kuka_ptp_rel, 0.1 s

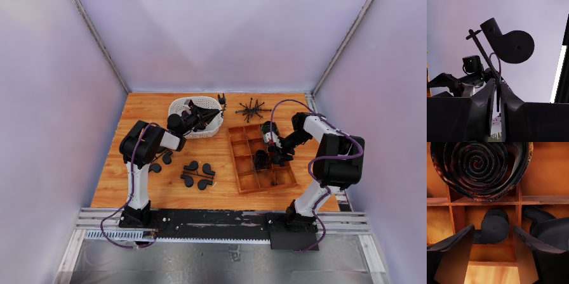R joints -6 104 70 -67 -31 -106, 284 -278 59, -13 53 -84, 99 14 -7, 50. L joints -21 124 57 83 33 -110, 429 12 212, 56 -80 23, 4 30 95, 4. Camera -110 -2 853, 51 3 -86, 2 -100 -2

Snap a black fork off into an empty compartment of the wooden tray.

R: PTP_REL {A1 0.04, A2 0.01, A3 0.08, A4 -0.07, A5 -0.02, A6 0.04}
R: GRIP(54.9)
L: GRIP(0.0)
